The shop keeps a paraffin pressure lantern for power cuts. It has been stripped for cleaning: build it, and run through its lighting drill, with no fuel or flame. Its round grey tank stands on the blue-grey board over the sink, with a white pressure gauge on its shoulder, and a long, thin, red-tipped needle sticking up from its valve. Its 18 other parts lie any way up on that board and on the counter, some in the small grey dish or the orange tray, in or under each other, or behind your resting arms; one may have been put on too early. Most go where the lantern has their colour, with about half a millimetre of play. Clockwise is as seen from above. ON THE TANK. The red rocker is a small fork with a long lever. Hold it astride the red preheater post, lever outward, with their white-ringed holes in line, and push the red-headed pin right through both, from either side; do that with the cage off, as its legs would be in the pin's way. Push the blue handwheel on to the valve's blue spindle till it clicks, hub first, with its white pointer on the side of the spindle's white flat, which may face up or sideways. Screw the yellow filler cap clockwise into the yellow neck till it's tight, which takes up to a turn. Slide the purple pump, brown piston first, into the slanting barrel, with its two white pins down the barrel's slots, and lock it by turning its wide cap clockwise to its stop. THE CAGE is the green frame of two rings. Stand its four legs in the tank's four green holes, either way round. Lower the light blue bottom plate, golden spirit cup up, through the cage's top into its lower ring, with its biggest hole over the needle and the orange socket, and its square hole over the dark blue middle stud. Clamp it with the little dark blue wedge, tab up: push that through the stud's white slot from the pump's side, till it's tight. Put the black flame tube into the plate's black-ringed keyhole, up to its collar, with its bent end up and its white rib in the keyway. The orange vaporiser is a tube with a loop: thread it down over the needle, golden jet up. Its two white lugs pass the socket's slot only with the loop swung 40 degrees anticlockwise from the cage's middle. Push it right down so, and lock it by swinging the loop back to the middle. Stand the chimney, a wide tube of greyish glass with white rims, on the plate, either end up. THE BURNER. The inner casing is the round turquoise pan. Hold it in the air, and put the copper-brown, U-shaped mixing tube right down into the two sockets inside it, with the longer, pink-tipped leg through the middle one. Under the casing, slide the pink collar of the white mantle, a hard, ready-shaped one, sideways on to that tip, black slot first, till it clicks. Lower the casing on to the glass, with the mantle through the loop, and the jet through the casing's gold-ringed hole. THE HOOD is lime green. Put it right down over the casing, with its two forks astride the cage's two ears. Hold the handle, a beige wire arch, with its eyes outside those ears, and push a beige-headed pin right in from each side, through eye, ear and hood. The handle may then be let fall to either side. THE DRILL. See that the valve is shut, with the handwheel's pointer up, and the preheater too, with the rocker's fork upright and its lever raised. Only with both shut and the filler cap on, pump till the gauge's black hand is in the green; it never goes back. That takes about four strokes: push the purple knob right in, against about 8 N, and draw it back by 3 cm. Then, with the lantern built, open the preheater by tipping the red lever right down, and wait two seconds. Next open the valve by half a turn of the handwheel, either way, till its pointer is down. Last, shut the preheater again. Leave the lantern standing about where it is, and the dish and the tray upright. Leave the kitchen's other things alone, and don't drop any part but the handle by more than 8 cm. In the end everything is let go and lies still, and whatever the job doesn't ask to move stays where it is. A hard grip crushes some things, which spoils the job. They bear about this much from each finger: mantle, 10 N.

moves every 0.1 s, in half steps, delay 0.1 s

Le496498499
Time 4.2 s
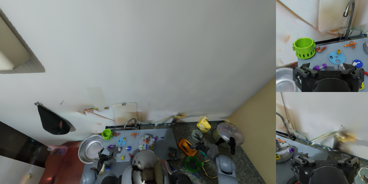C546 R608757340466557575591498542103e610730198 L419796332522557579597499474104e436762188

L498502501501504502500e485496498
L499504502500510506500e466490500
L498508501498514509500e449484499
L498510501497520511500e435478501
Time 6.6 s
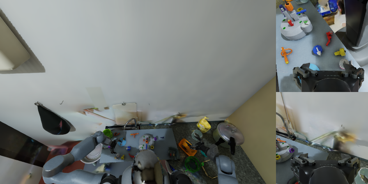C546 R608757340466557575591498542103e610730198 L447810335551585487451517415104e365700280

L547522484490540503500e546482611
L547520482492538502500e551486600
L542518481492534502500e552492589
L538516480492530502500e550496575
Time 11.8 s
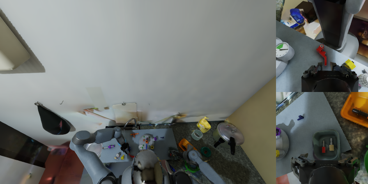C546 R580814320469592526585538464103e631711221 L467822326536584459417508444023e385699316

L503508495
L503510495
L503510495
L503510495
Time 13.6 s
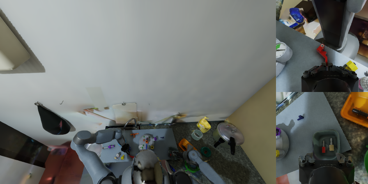C546 R580814320469592526585538464069e631711221 L468825324535584459418507444006e386701317

R500500500500500500460
R500500500500500500468
R500500500500500500483
R500500500500500500493
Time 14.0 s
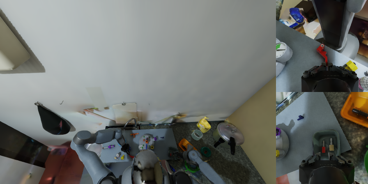C546 R580814320469592526585538464022e631711221 L468825324535584459418507444006e386701317

hold
hold
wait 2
R493520504501502504500
R484538509502504506500
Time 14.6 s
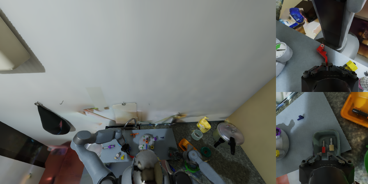C546 R579815320469591526585539464018e631710222 L468825324535584459418507444006e386701317

R488538508e520480546
R492530509e521476548
R495528506
R495528504
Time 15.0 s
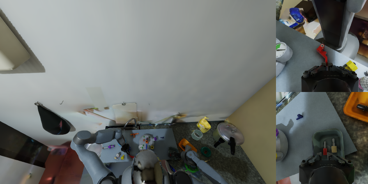C546 R576821322467591527583541463018e635708230 L468825324535584459418507444006e386701317

R499516502501500502482
R502504501501500502482
R504500501500500500489e502494506
R502500501500500500489e502494506
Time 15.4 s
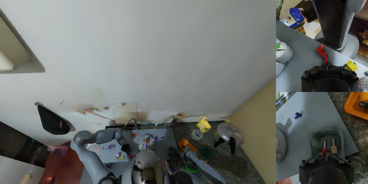C546 R576824322467590527583542463012e636708233 L468825324535584459418507444006e386701317

R501500502500500500489
R502494501
R502488501
R501460502
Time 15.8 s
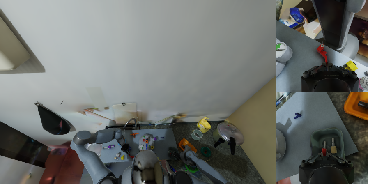C546 R576824322467590527583541463012e636707233 L468825324535584459418507444006e386701317

R499436502
R496424507e487484464
R497424505e487480471
R498458501
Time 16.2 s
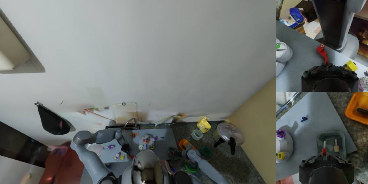C546 R576811322467590527583542463012e633706226 L468825324535584459418507444006e386701317

R498488501
hold
hold
hold
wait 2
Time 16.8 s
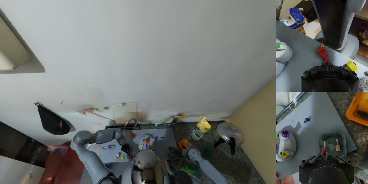C546 R576808322467590527583542463012e632705224 L468825324535584459418507444006e386701317

hold
L498472501
L496444501500498500495
L471430509505486509495
